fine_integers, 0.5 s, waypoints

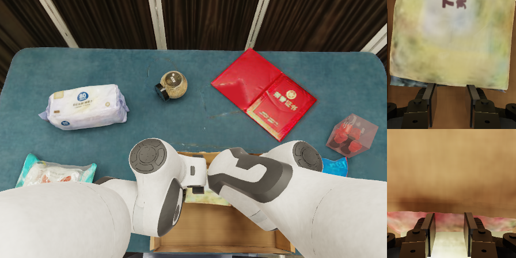R 286 -131 54, -3 27 -96, -100 -3 2, 25. L 282 21 60, 1 -16 -99, -100 -4 0, 26. Camera 160 -12 849, 35 1 -94, 5 -100 0
28625,-13095,5414,-21085,20594,3110,2529,28203,2116,6046,21854,-20913,1764,2570

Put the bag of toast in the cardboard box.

29623,-12654,3376,-21195,20294,3025,2523,28459,945,3925,21749,-20901,1848,2537
